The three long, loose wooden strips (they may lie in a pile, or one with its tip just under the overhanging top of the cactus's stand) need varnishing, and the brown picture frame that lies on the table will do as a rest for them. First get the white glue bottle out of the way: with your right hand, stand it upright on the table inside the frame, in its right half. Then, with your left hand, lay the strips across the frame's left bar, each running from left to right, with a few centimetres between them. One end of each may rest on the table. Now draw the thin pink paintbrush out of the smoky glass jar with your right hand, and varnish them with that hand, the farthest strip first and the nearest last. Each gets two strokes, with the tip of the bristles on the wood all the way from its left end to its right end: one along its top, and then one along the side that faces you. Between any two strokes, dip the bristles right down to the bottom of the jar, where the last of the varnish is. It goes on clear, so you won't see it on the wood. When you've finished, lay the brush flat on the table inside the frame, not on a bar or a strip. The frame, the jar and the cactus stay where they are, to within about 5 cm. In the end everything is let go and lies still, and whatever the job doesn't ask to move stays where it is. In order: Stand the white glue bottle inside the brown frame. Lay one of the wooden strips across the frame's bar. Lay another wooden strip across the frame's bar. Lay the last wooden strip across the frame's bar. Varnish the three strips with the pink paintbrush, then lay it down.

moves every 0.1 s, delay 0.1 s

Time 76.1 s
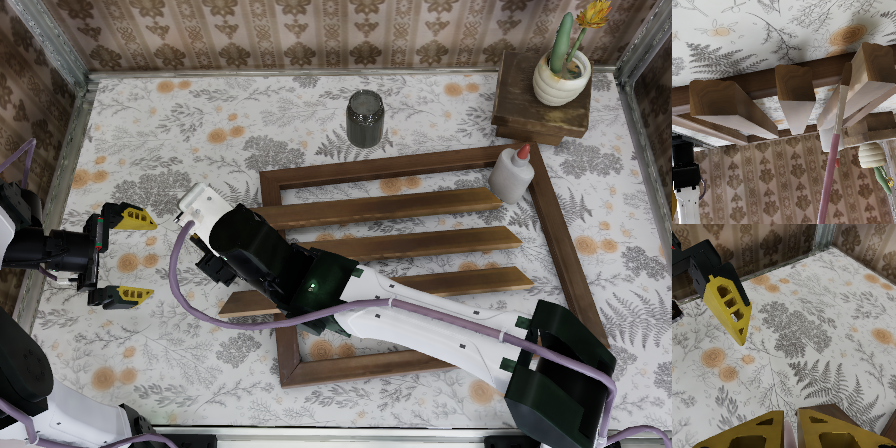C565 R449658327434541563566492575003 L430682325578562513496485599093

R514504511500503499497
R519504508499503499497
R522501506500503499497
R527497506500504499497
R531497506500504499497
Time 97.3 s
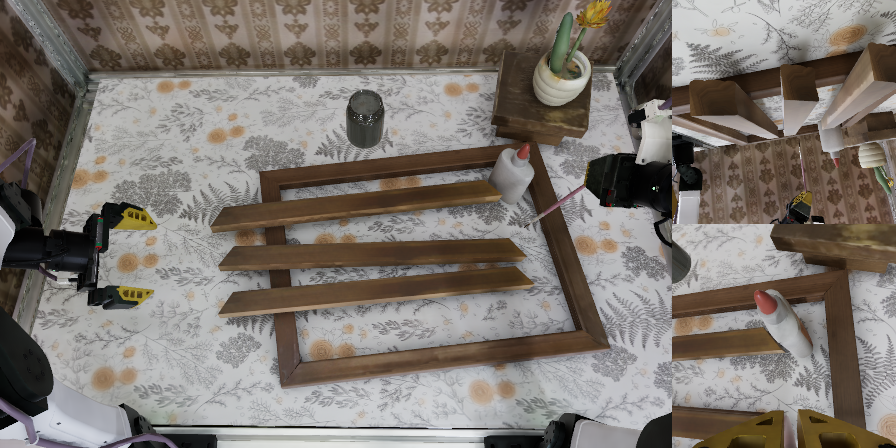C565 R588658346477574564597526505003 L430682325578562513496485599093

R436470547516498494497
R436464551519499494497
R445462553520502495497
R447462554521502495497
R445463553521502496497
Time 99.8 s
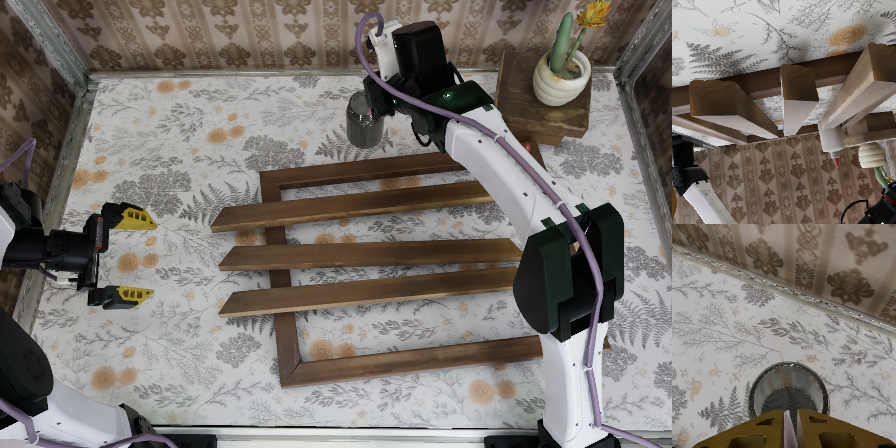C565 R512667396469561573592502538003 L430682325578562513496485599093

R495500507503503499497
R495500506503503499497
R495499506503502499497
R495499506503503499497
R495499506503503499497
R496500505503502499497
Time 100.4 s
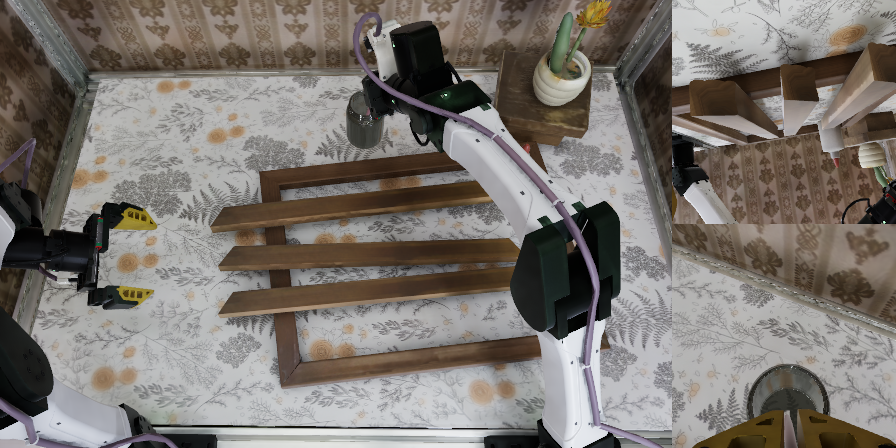C565 R511668397470561574593501538003 L430682325578562513496485599093

R498499504
R500499504
R500499504
R500499503
R500499502
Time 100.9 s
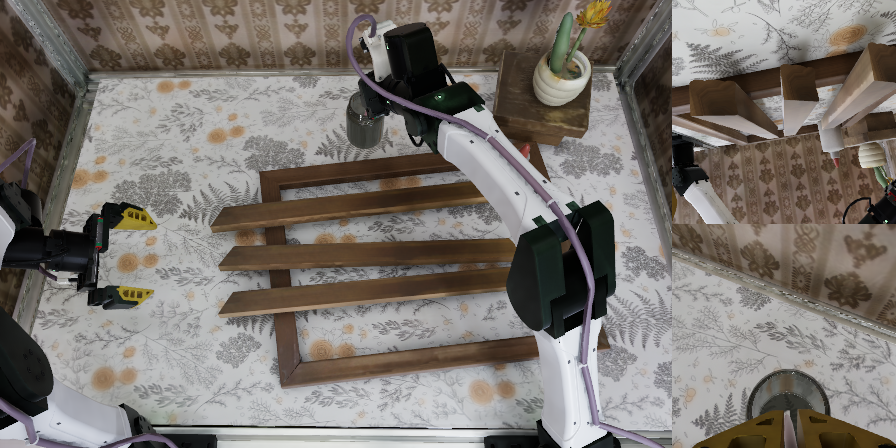C565 R511668397471560575593499537003 L430682325578562513496485599093

hold
hold
hold
hold
hold
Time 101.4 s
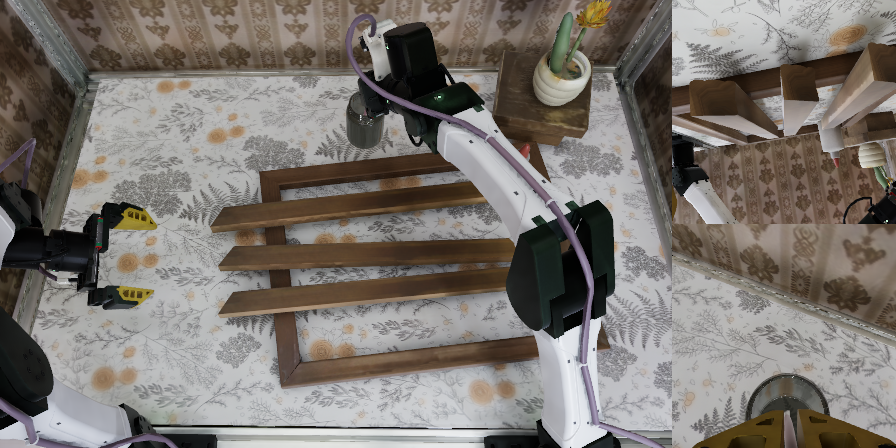C565 R511667398471559575593499537003 L430682325578562513496485599093

hold
R504476492504500502497
R508451484508500504497
R511433476510500505497
R514414470513500507497
R509406465516499507497
R505414461515498506497
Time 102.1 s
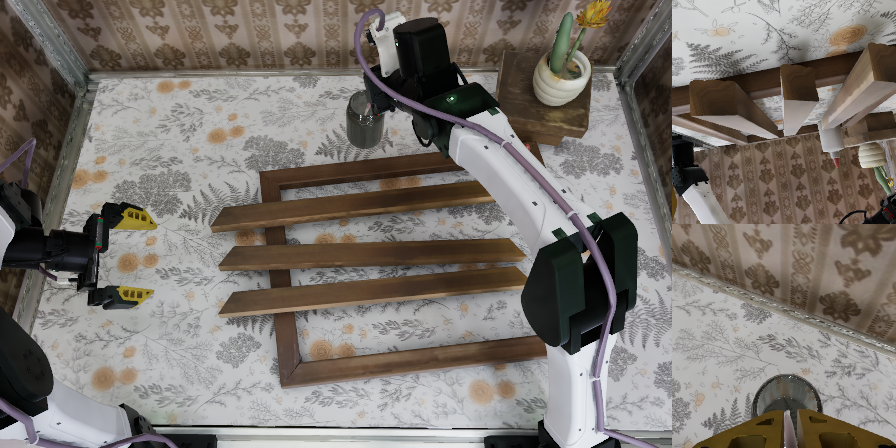C565 R513656393469553579593499537003 L430682325578562513496485599093

R487439453512496504497
R471461447509493502497
R456483438505491500497
R451493435504490499497
R452494434504490498497
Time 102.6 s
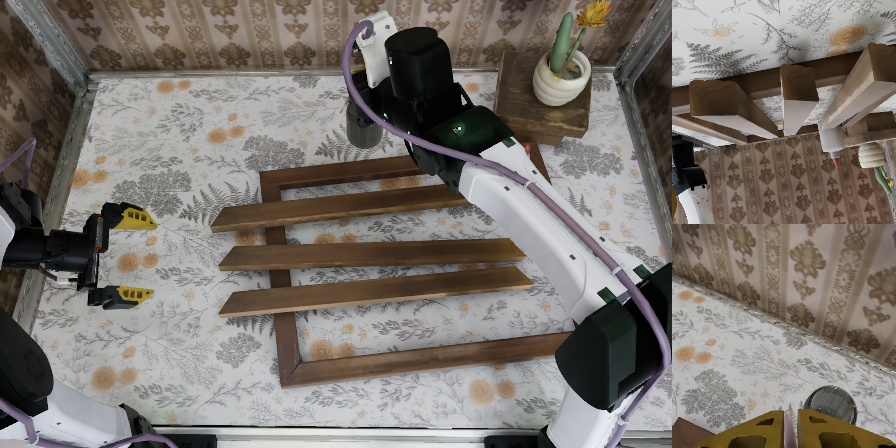C565 R499642372459545580588497547003 L430682325578562513496485599093

R455491435505490499497
R456487436506491500497
R457486437506491500497
R457487437505491500497
R457489438505491500497
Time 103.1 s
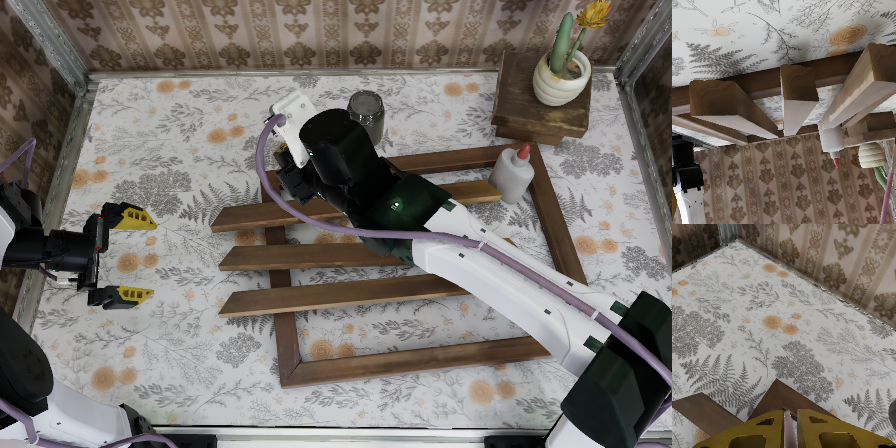C565 R477646348448546572579493561003 L430682325578562513496485599093

R458491439504491500497
R457495440503491500497
R457500443502491499497
R456503447502492499497
R458504455501493499497
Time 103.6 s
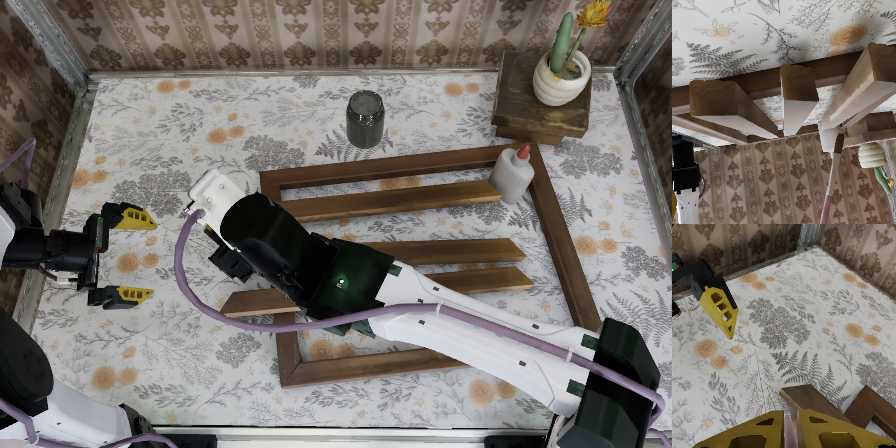C565 R456647321437545563566488575003 L430682325578562513496485599093

R462503460501494499497
R477502473500497499497
R489503483500499497497
R504508498499502495497
R513512507498504494497
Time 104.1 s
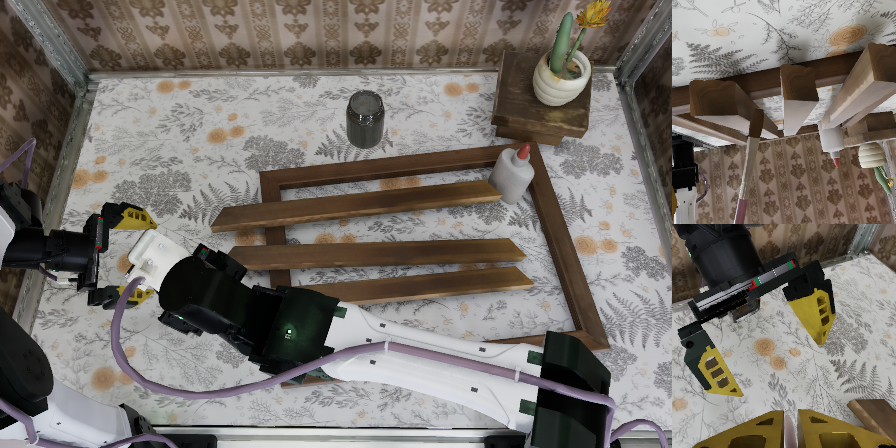C565 R442650307431545557557486581003 L430682325578562513496485599093

R518516510497505493497
R520519510497505492497
R521521511497505491497
R522523510497505491497
R520520508497505492497
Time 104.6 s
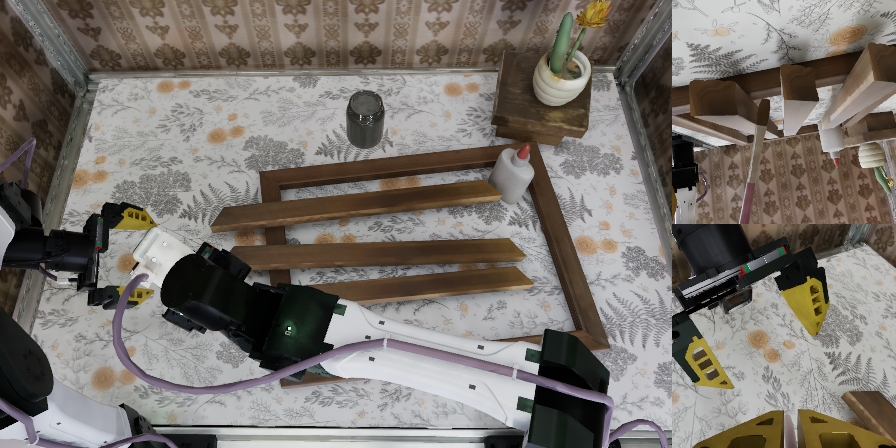C565 R444653309434548558558484580003 L430682325578562513496485599093

R519517506497504493497
R517513505497504494497
R516511504498503495497
R515510504498503495497
R515509503498503495497
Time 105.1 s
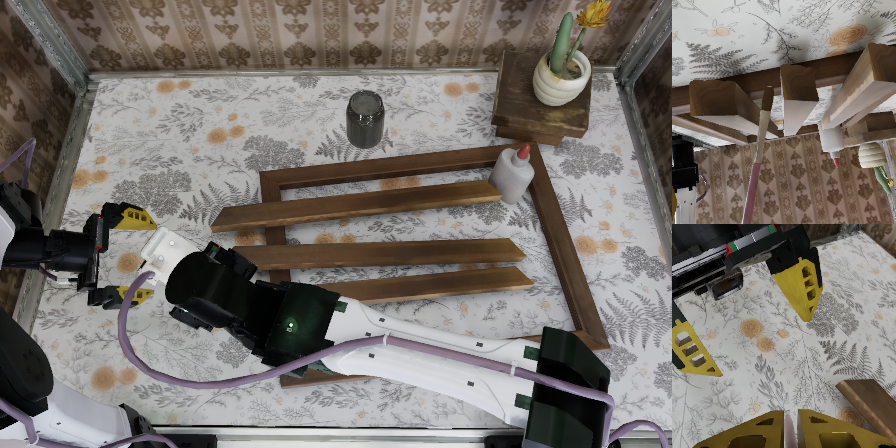C565 R445655310436550558559483579003 L430682325578562513496485599093

R514507503498503496497
R514507503498503496497
R513505503498503497497
R510500502
R506494500
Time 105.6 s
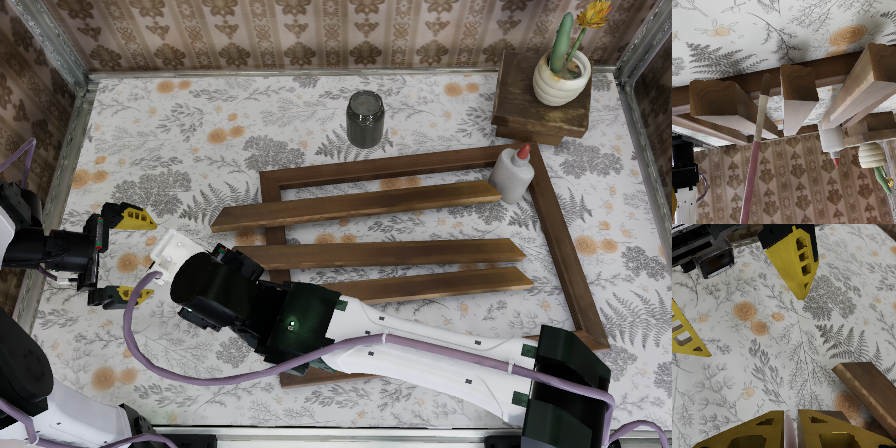C565 R448660311440555558560482578003 L430682325578562513496485599093

R503490499
R501489499
R500491499
R499495499
R499498500
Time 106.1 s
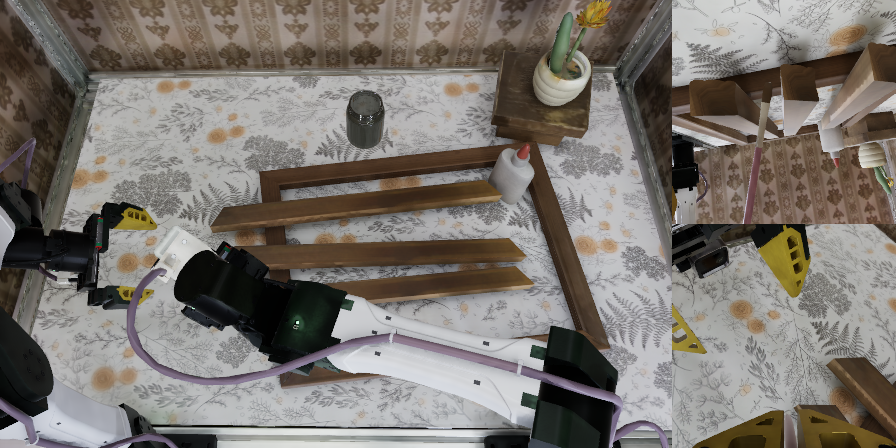C565 R449658311440554559561483578003 L430682325578562513496485599093

R498500500
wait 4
R499487501497502500497
R500475502493505501497
R500461511488510509497
R499462521484515516497
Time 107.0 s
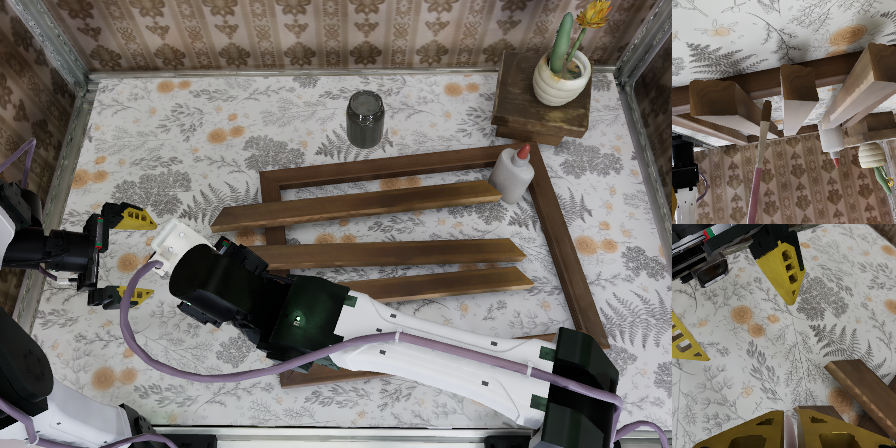C565 R449650311440553559563487576003 L430682325578562513496485599093

R505484529480518518497
R508500531478519518497
R510513528476518519497
R510515526477517521497
R513520523477517523497
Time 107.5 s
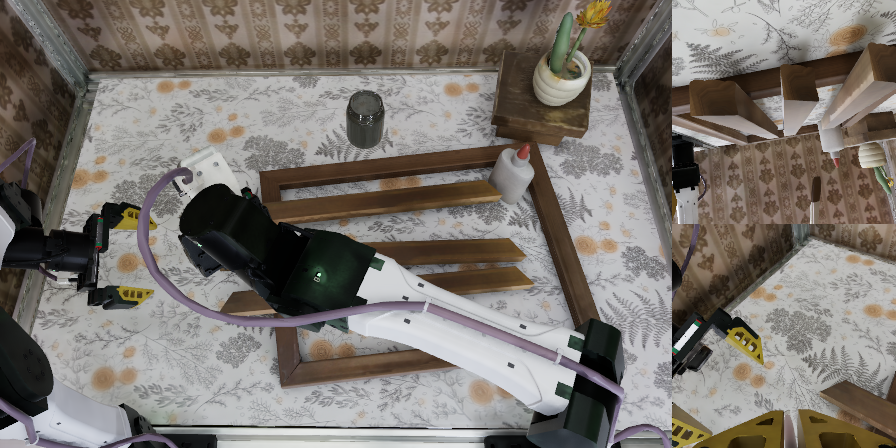C565 R455640325443550565581522555003 L430682325578562513496485599093

R517518521478518525497
R519509517479518527497
R519501516481519530497
R518501510484516525497
R517508506486512519497
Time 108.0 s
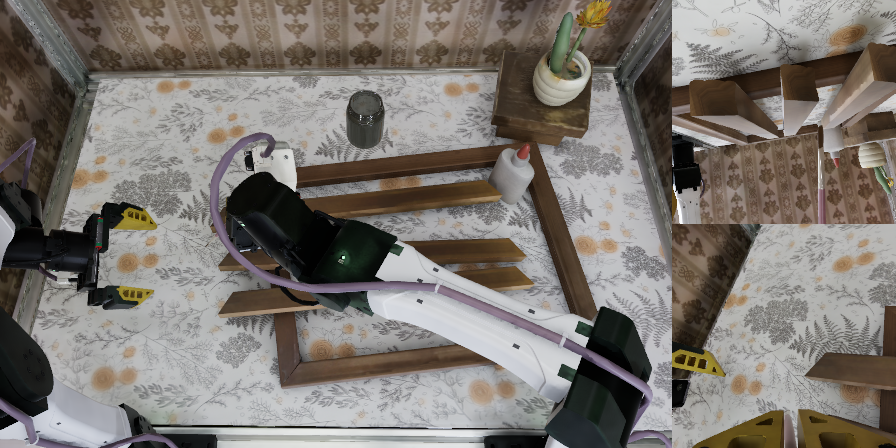C565 R466651332448555565584549525003 L430682325578562513496485599093

R513511501490506511497
R511512499493501504497
R507506498496498502497
R504503498497497501497
R503501497498497501497
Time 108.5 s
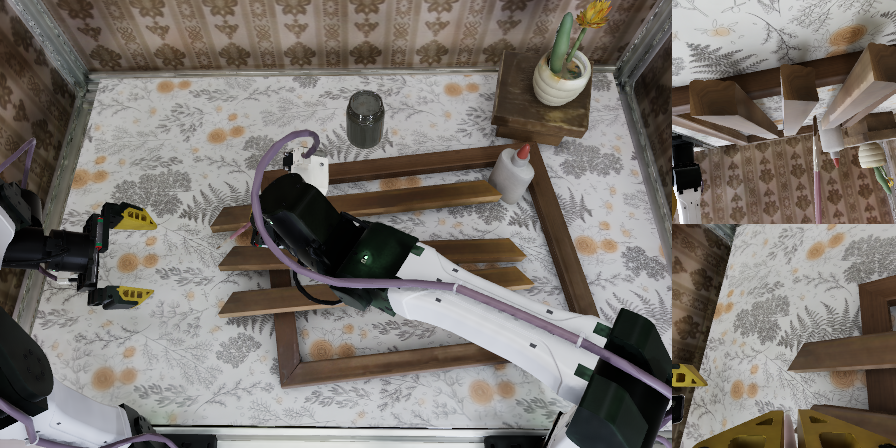C565 R472657333450558564581557511003 L430682325578562513496485599093

R502502497498497500497
R502503497
R501503497
R501503497
R501503497
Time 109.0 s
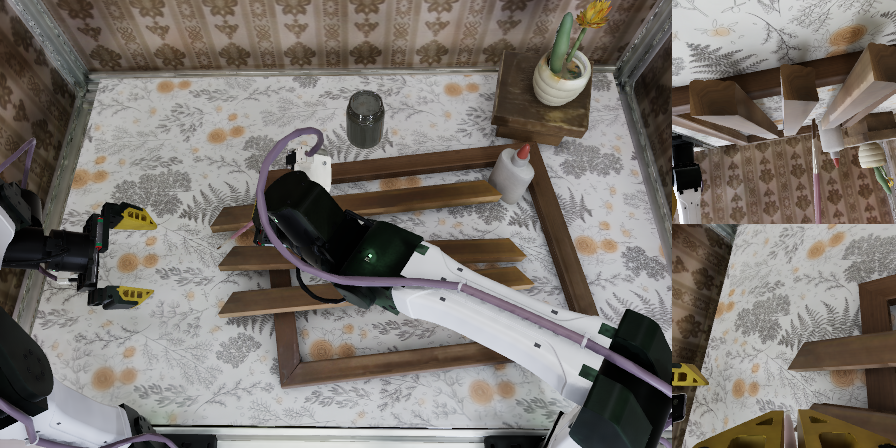C565 R473656333449558563581558511003 L430682325578562513496485599093

R501503497
R501503497
R501502498
R501502499
R501502499
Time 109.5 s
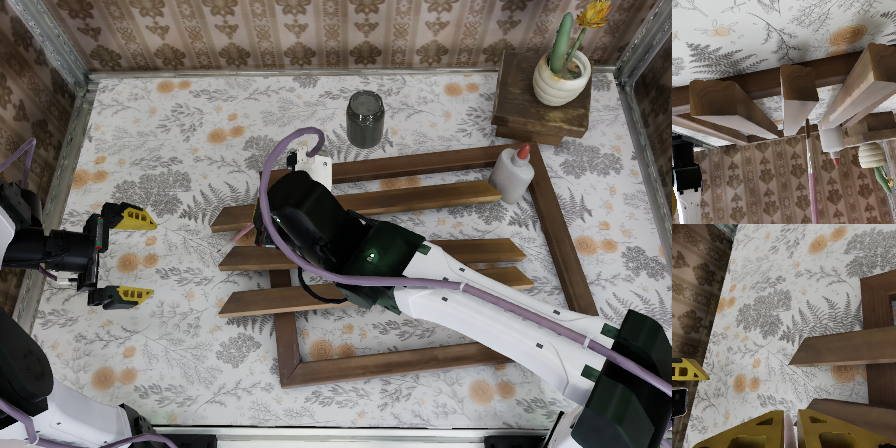C565 R473657333448559562580558512003 L430682325578562513496485599093

hold
hold
hold
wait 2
R502505500500500499497
R504510500499500498497
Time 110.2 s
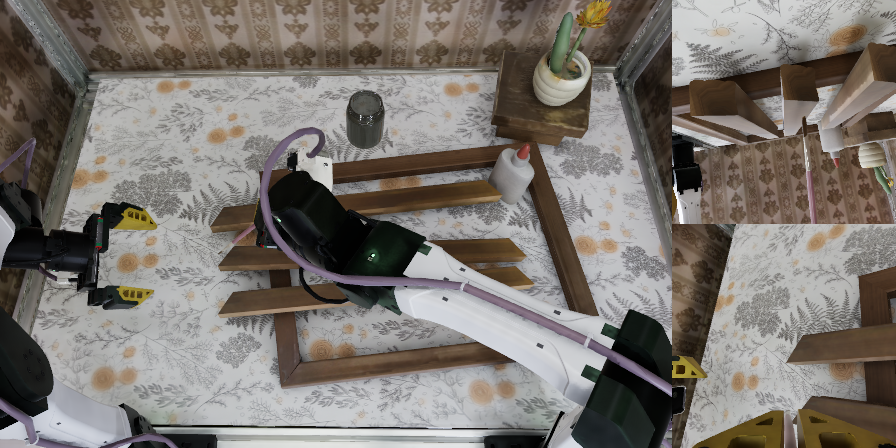C565 R473657332448560561581558512003 L430682325578562513496485599093

R506513500499501497497
R506512501499501497497
R510509501
R515508501499501497497
R522509501499501496497
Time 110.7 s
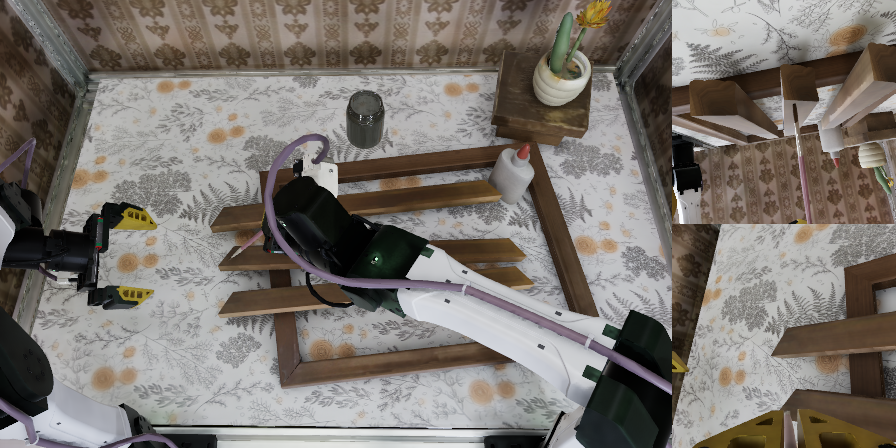C565 R476661332450562561582556511003 L430682325578562513496485599093

R526509501498501495497
R533510500498501495497
R537511500497501494497
R540512499497501493497
R541512500497501493497
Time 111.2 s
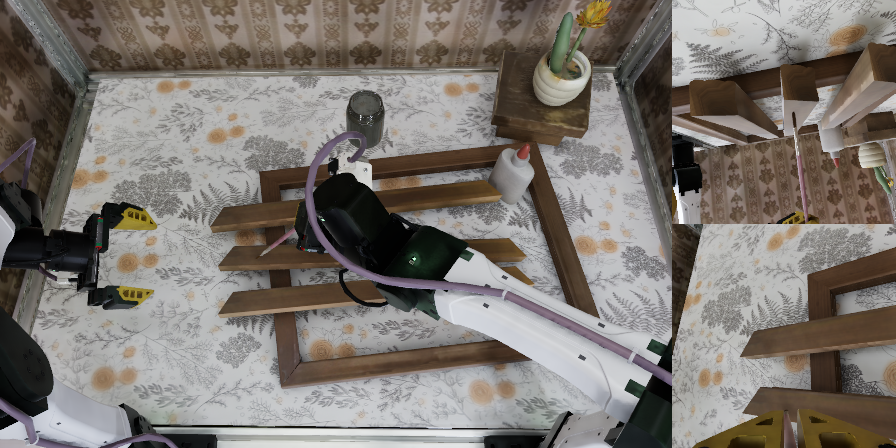C565 R489661333454564561584554508003 L430682325578562513496485599093

R541512499497500493497
R542513499496500492497
R542513499496500492497
R541513498496499492497
R541514497496499492497
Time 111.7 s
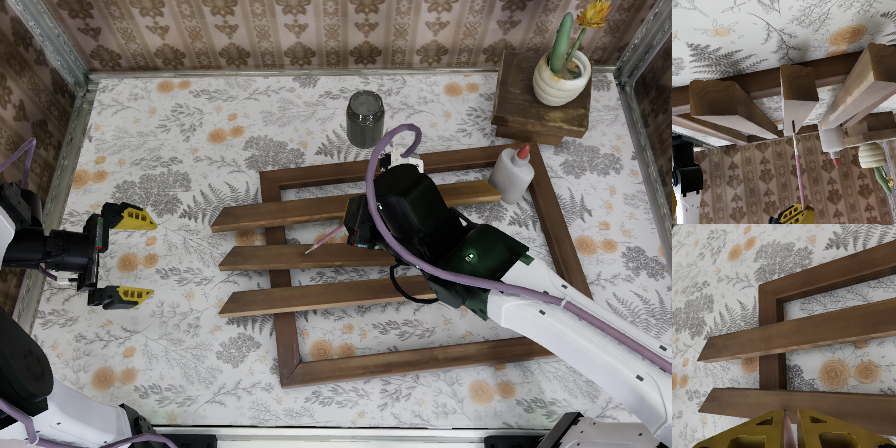C565 R506662334459567562587550504003 L430682325578562513496485599093

R541513497496498492497
R541513497496498492497
R541513497496498492497
R540513497497498492497
R539513497497497492497
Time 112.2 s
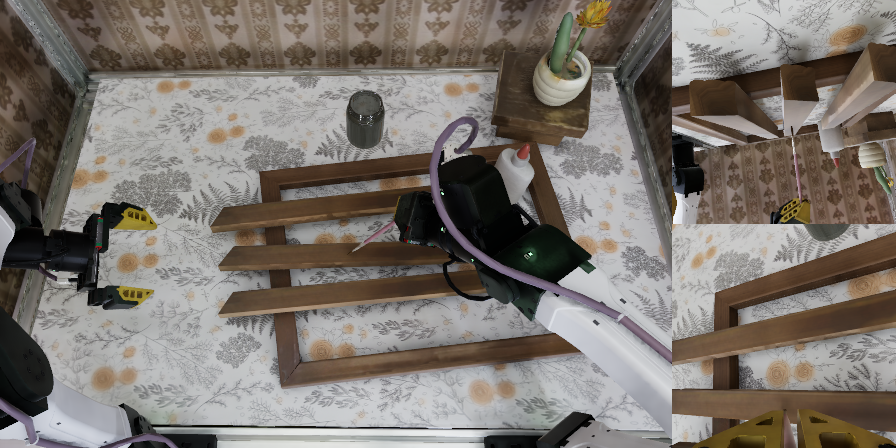C565 R526662335465570562590544501003 L430682325578562513496485599093

R539513497497496493497
R539513497496496493497
R538513497496495493497
R537513496496495493497
R536513496496494493497
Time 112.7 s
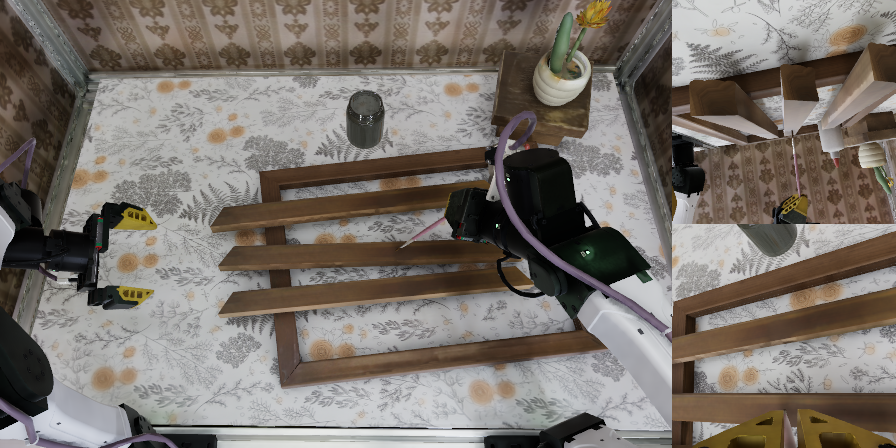C565 R542662336470571563592539500003 L430682325578562513496485599093

R536513495496494494497
R536513495496494494497
R536513495496495494497
R536513496496494494497
R536513496496494494497
